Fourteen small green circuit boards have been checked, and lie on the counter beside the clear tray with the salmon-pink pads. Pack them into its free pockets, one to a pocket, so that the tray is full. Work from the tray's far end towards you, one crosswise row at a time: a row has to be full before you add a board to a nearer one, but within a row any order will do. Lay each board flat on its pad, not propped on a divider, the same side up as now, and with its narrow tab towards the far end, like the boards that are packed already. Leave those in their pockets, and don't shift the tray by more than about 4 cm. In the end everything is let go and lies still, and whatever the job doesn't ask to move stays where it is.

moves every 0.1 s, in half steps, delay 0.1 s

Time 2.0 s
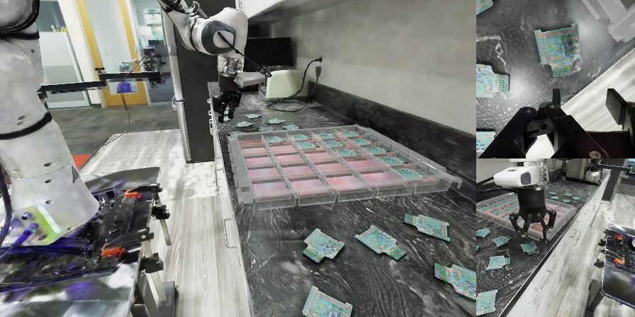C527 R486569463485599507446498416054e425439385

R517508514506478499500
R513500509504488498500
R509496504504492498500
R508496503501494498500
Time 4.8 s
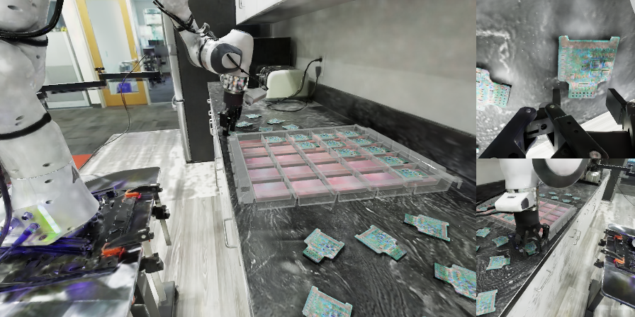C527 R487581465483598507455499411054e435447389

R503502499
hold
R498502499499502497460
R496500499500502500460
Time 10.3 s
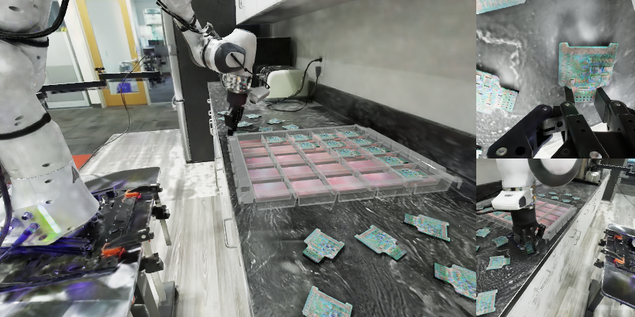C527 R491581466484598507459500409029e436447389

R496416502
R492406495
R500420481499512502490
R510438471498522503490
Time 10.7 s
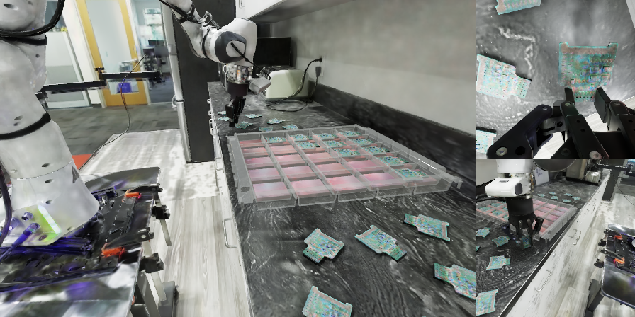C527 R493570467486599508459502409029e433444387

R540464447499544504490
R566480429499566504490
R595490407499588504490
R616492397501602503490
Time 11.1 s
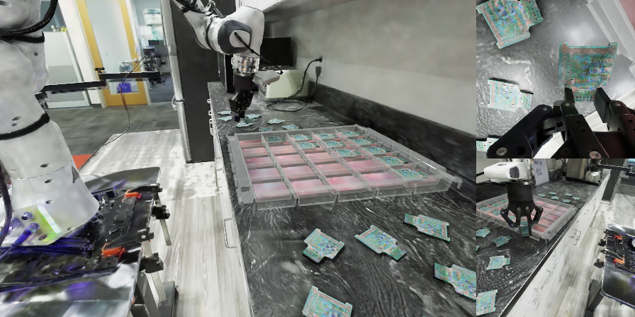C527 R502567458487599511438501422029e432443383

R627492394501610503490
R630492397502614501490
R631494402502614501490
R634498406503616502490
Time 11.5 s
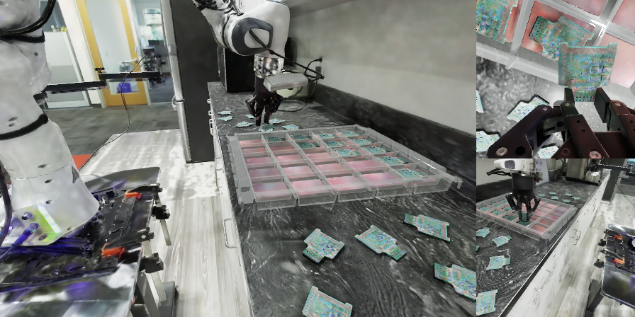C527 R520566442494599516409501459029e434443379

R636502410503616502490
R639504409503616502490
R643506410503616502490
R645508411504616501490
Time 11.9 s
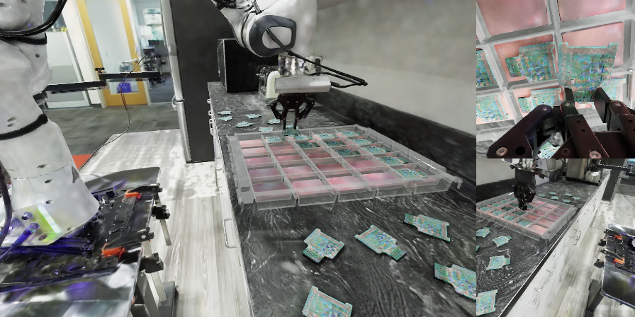C527 R543565423505599516403502522029e440447377

R648508410504616501490
R648508410504616501490
R649510411503614499490
R651512413503614499490
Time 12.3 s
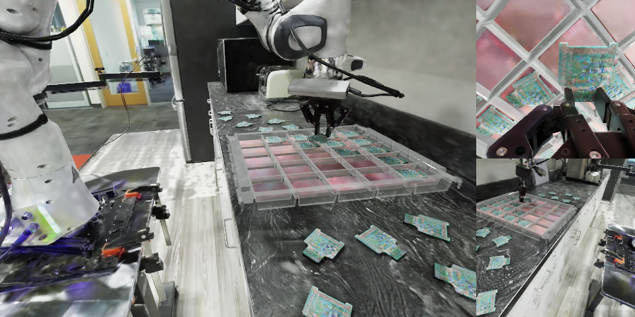C527 R565565405515598512431502572029e448454377

R640520422503606502490
R629526432503598502490
R603532453503576502490
R582536470501560503490
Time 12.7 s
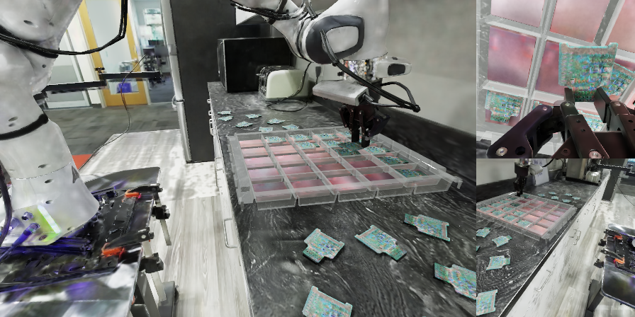C527 R581566392519598505468501595029e456464378

R550528492501538503490
R531518504501522503490
R515508510502514501490
R505500511503510502490
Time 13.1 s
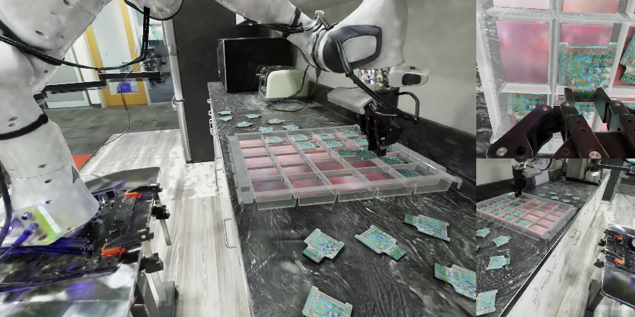C527 R589570389520598501485502599029e461473379

R499498509502508504490
R497498508502508504490
R498500506
R499504504
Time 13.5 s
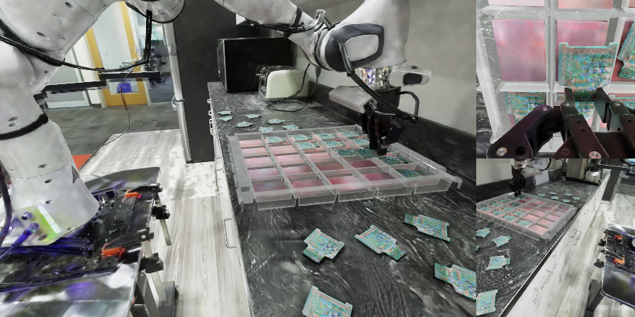C527 R590570389519598502488500599029e462474379

R499504502
R498504499
hold
hold
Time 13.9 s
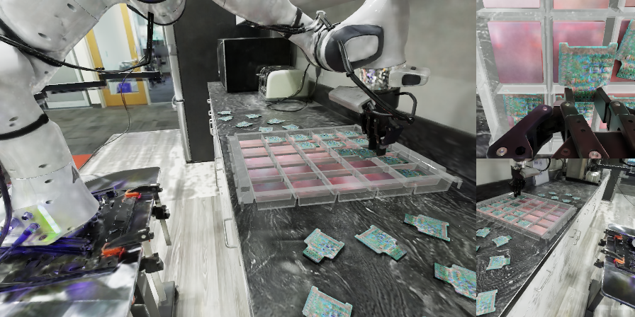C527 R590571390519598502489500599029e462475380

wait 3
R494518498
R489536495500498500490
R489546495
R491548496
R496534499
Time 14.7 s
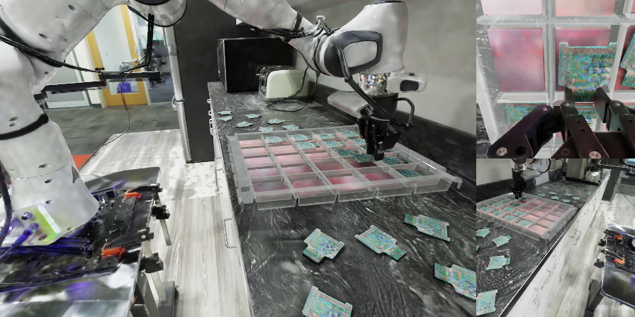C527 R588574389517598501490501599029e462476380

R499518502
R501506503
R499500504
hold
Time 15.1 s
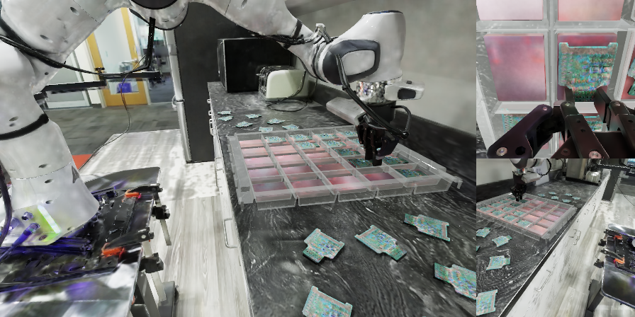C527 R588577389517599501490501599029e463477380

hold
R498502503
R496502502
R494498501500496500514
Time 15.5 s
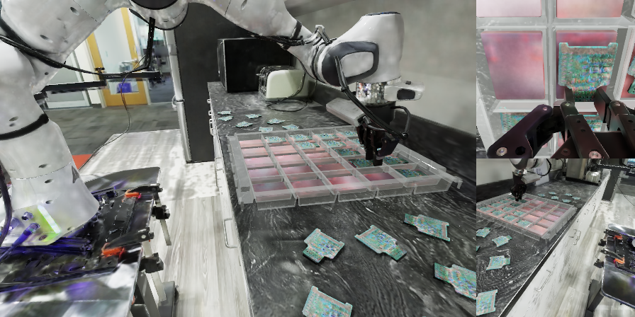C527 R589578389519598501490501599029e463477380

R496494499502498501507
R494494498502498501507
R496494499
R492474497
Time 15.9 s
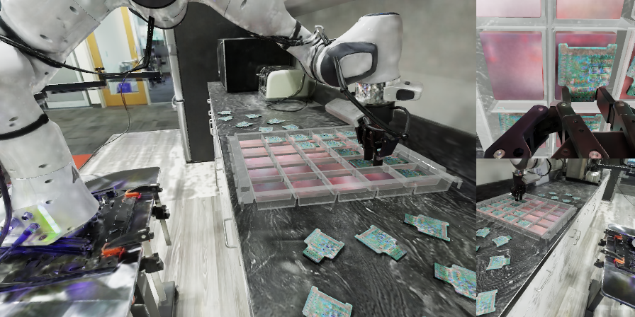C527 R588578389519598501488501599035e462477380

R489456498
R494442498
R498438499
R490450486499510504519
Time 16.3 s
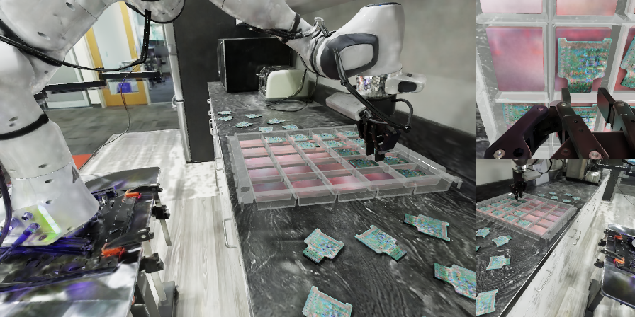C527 R589572389520598502488500599035e461474379

R483466472497522505519
R469484439497550505517
R456494414497572505507
R442498388497596505500
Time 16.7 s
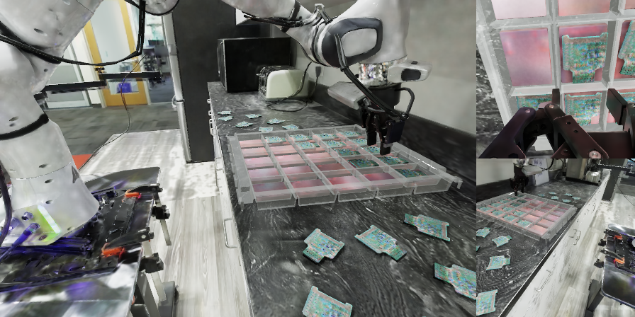C527 R586567383519598500505499600055e459469379

R435496376497612501500
R430492370498620499500
R428492369498624499500
R429490372498626499500
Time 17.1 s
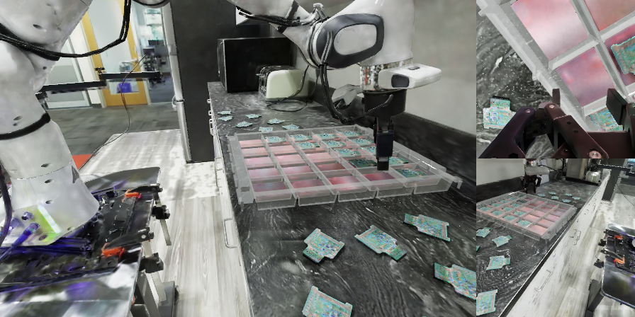C527 R579568365515598490551501586055e456465379

R430490373498628499500
R431490376497628501500
R432490378497628501500
R435488381497628501500
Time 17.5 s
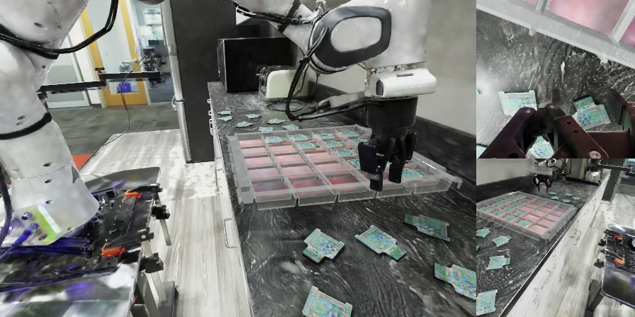C527 R568568344507598483592500538055e454462379

R439490381496626499500
R445492380494626501500
R450494379494626501500
R455498375493626503500
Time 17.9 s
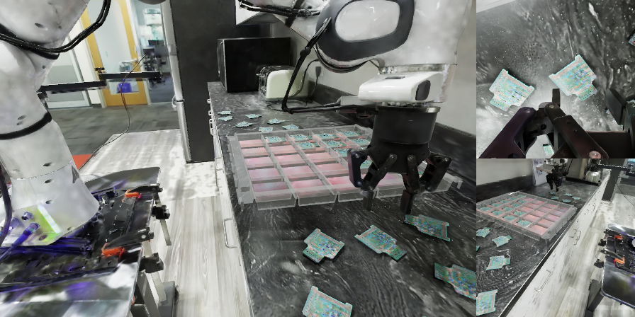C527 R556567324495598483597501476055e455462376

R459498373493626503500
R465498372492626504500
R468500371492624504500
R474510383492616504500
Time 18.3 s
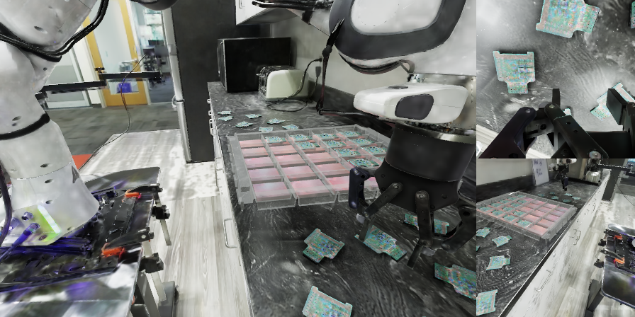C527 R544567302484598492556503417055e458465368

R479520393494606506500
R491530420493582507500
R501534443493562507500
R513526473493538507500
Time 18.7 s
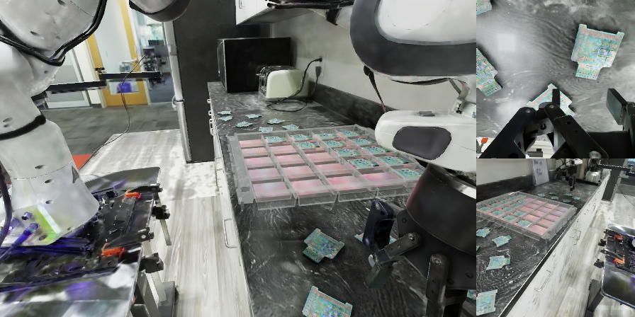C527 R537571286481598501513504401055e461470360

R523514494493520507500
R526502505494510506500
R526496508494506506500
R524494507495506504500
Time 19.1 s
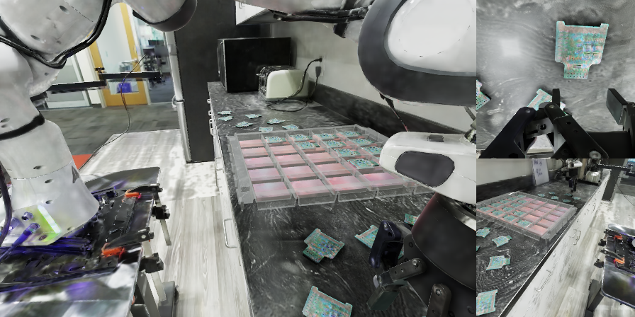C527 R537574284480598502506503400055e463473358

R521494504495504504500
R521494502493502503500
R518494498
R514494497
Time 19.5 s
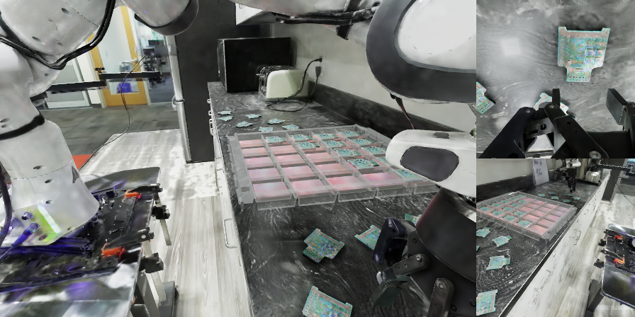C527 R538574285479598501504502400055e463474358

R508494498
R503496499
hold
hold
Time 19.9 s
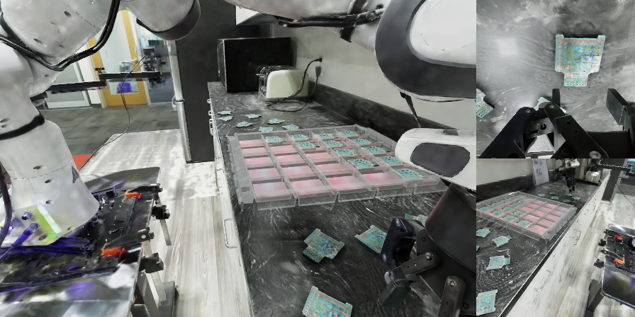C527 R540573285479598499504500400055e464476358

hold
R498500503
R496500502
R496500502
R496500502
R496500502
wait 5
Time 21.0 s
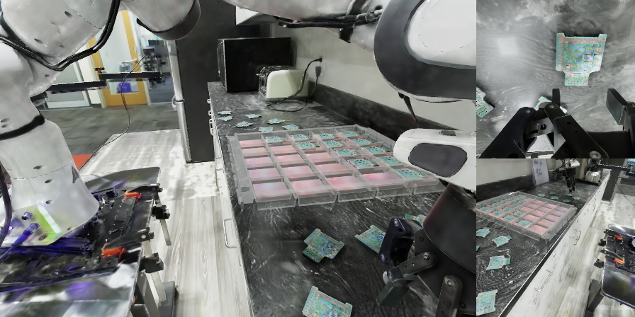C527 R540573285478598499504500400055e464476358

hold
R499518502501502498500
R497540505
R499550504
R504554505
R508540503
R508528498
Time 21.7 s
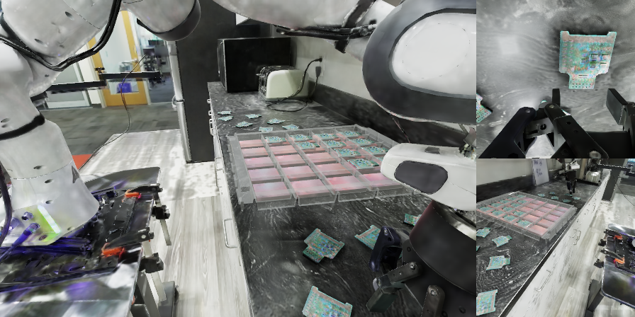C527 R538579286478597500503501400055e464476359

R508520498
R508516498
R510516499
R510514499
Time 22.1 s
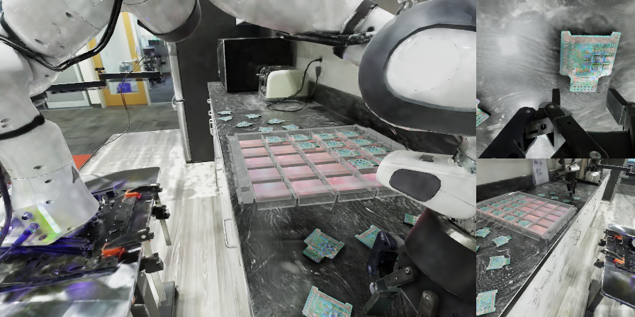C527 R538580286478597500503500400055e465476359

R511514498
R511514498
R511514498499502497460
R508512498501502498460
R507510497500502500460
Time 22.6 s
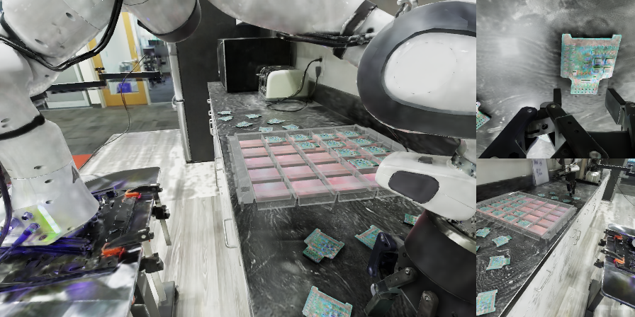C527 R538580286479598500503501400042e465477359

R507506497500502500460
R507502497500502500468
R507500497500502500471
R505474496500500500471
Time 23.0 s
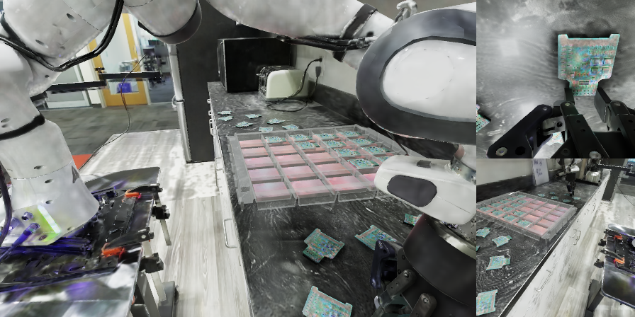C527 R538581286479598500502501400029e465477359

R505446496500500500471
R506426509500490500490
R506410523501478503490
R512416551502452504490
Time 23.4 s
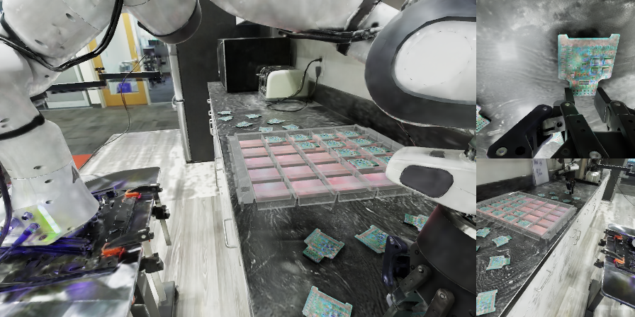C527 R541577285481598499504499400029e465476359

R519428573501428506490
R527450597503404507490
R536470612500388507490
R540484615501378506490
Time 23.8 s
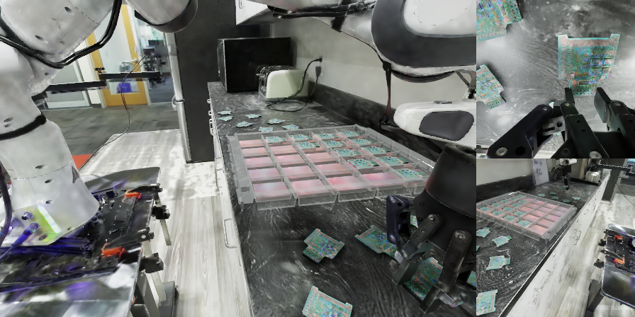C527 R550568297482598491544499410029e463472364

R537488615501374506490
R534488611501374506490
R534486609501372506490
R532484607501372506490
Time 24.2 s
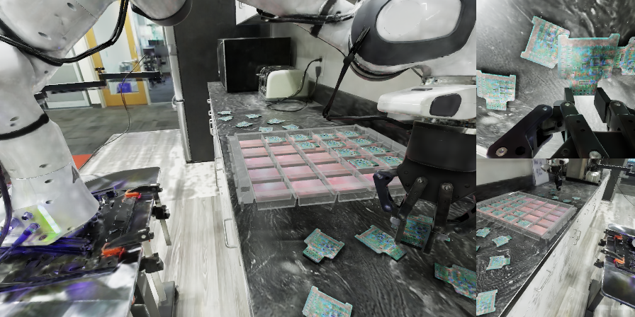C527 R560569313490598481584499446029e461470371

R531484609501372506490
R531484609499372504490
R531484609498372506490
R532484607497370505490
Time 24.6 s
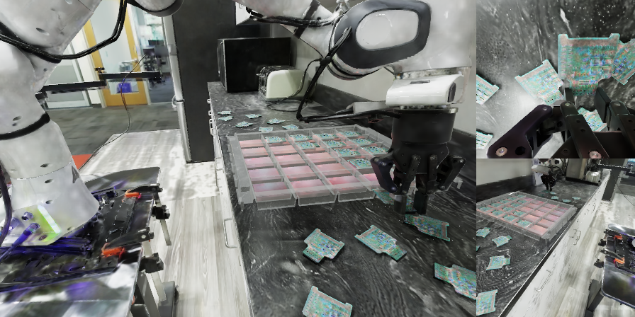C527 R571568332505598479599498514029e458467375

R532486607497370505490
R534488604497370505490
R537490601497370505490
R541490598495370504490
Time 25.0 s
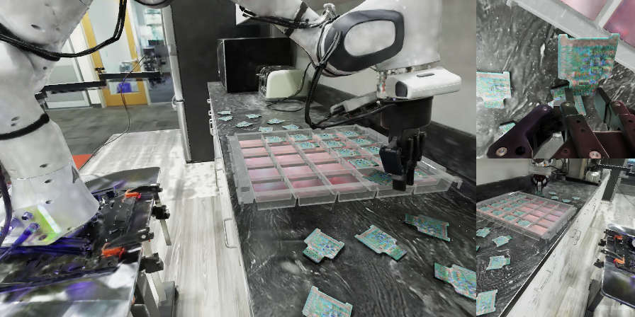C527 R579568348516598484577498564029e457465375

R546492597493370503490
R544498589494378501490
R544508582493388500490
R536522557493410500490
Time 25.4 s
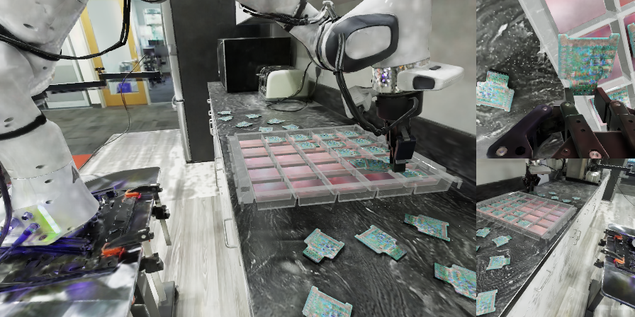C527 R586567365522597497526497597029e459466371

R529536540492430502490
R517534518491454503490
R508526505491472503490
R500516500491482503490
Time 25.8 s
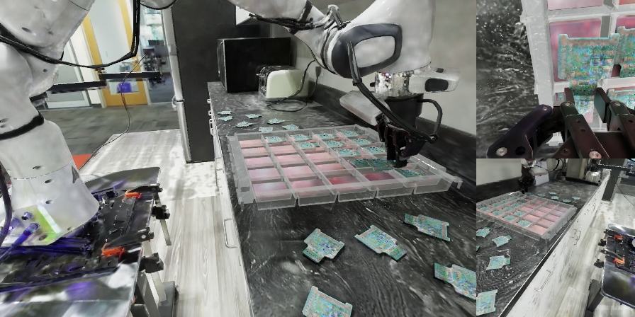C527 R592570372524597504495497600029e462471369

R494510498492486504490
R491508496492488504490
R489508495492488504490
R491508496494492506490
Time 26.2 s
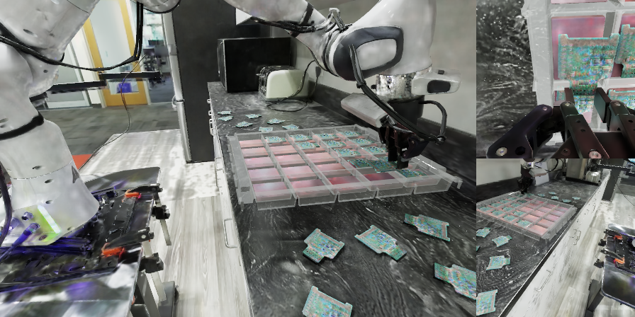C527 R592570372524597503491499600029e462472369

R491506499495494504490
R496504499
hold
hold
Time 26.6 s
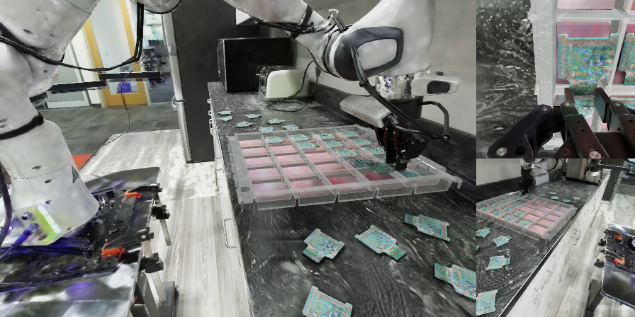C527 R591571372522598502489501599029e462473369

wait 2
R503502502501502498490
R508506503
R506520502
R503534502
R502538501
R502536501503502499490
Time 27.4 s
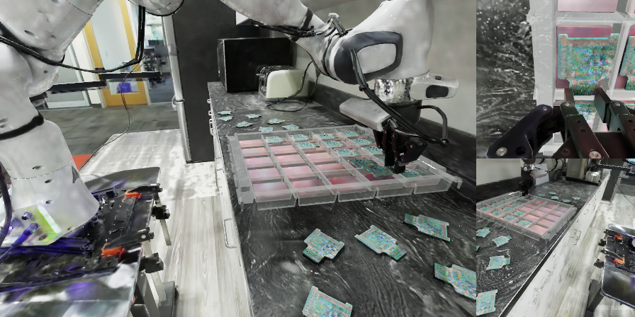C527 R590575372521598501488501599029e463474369

R506522502
R509510501
R511502502
R509498501
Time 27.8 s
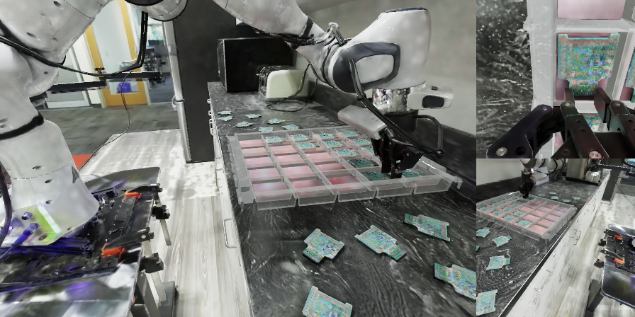C527 R590578372520598501488501599029e464476369

R509498501
R506500502
R504502501
hold
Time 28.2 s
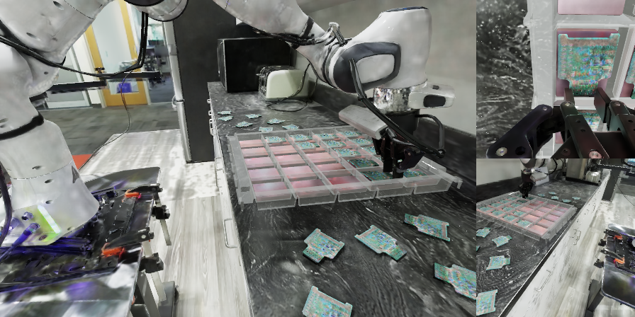C527 R591577372521598502489501599029e464476369

R502502501501502498514
R501500503501500498507
R501498503501500498507
hold
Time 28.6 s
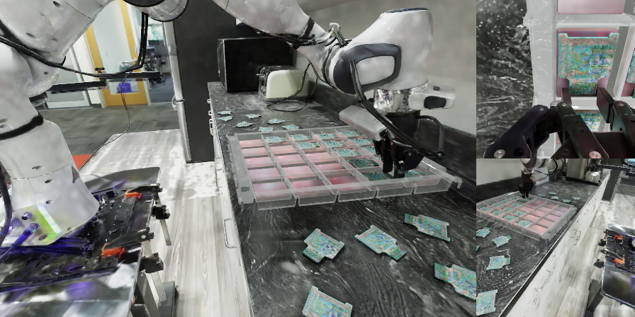C527 R591577372521598503489500599035e464476369

R494478498
R489458498
R494442498
R498428499
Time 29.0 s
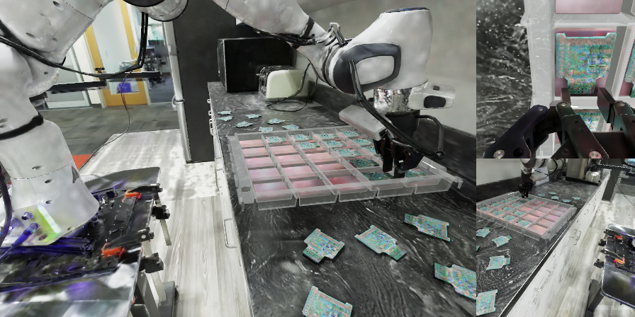C527 R592577372522597503489500599036e464475369

R493434493499490502519
R484450487498480506519
R473470475496456509517
R468484465497436512507
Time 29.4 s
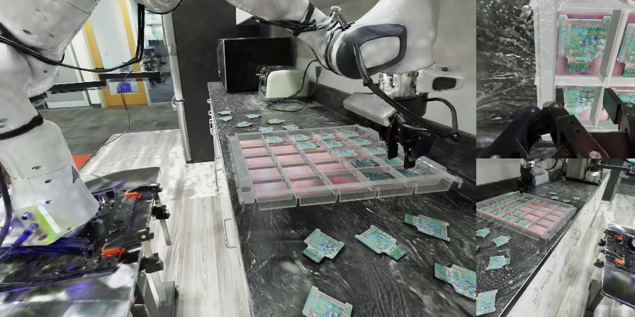C527 R593568371524597504481500598055e463473367

R463488454496414514500
R461488446493400514500
R462488441491392513500
R465488441490386512500
